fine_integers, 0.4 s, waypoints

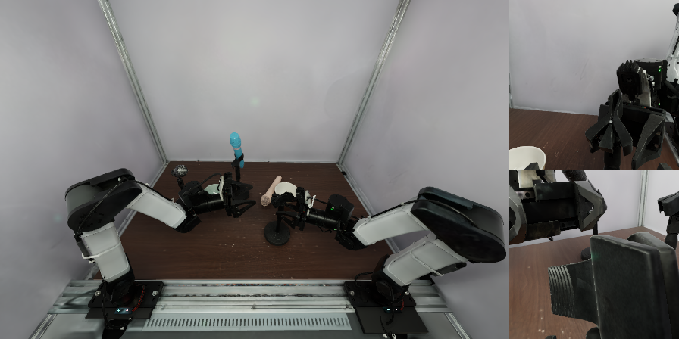R 221 -100 173, 37 93 -5, 93 -37 -3, 58. L 229 15 233, 14 -98 17, -99 -14 2, 73. Camera -187 11 670, 79 -2 -62, -1 -100 2
22062,-9953,17283,-15403,-10095,-14318,5753,22883,1524,23270,11826,-10084,13808,7343

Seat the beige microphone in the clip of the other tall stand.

21017,-16076,16894,-15327,-11055,-14326,5764,22910,1851,24050,11539,-10007,13853,7435
